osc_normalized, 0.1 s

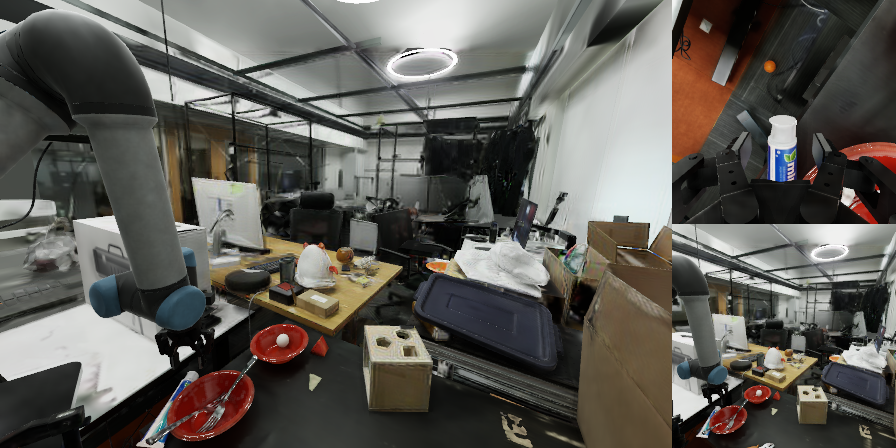R 332 292 73, 0 0 -100, 78 -63 0, 56. Camera 237 -381 556, 65 73 -19, 75 -66 2

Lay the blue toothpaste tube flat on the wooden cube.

[0.000, -0.001, -0.033, 0.000, 0.001, -0.012, -0.31]
